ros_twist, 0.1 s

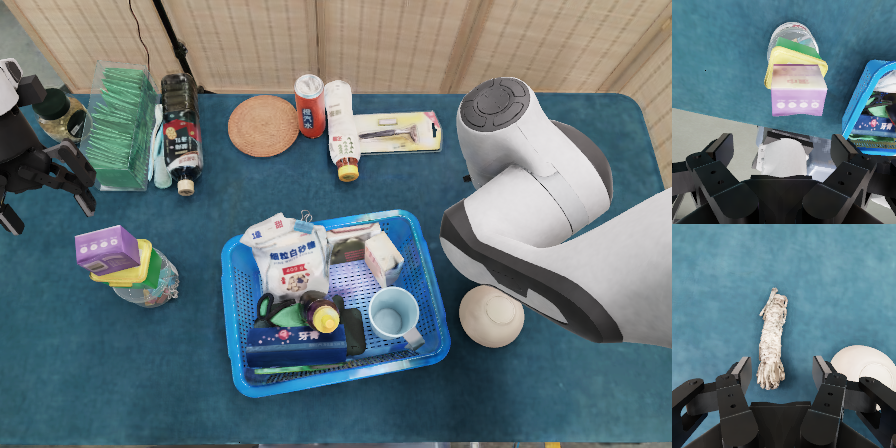R 479 -250 163, 8 -38 -92, -98 -21 0, 55. L 351 396 296, -41 -17 -90, 36 -93 1, 85. Camera 148 7 854, 38 3 -92, 9 -100 0

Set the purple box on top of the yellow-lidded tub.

finished: true
